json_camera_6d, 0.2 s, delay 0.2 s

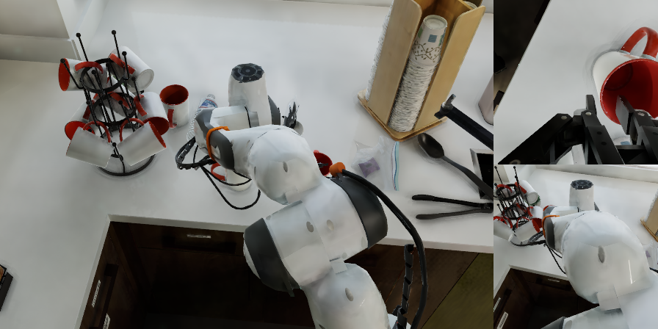R -6 -5 1377, -2 56 83, -40 -76 51, 27. Camera 1245, 0 -60 -80
{"arm": {"position": [-0.006, -0.005, 1.377], "rotation": [-0.916, 0.323, -0.239, -0.401, -0.762, 0.508], "gripper": 0.027}}

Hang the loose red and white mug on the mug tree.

{"arm": {"position": [-0.005, 0.019, 1.420], "rotation": [-0.913, 0.329, -0.241, -0.407, -0.766, 0.497], "gripper": 0.028}}
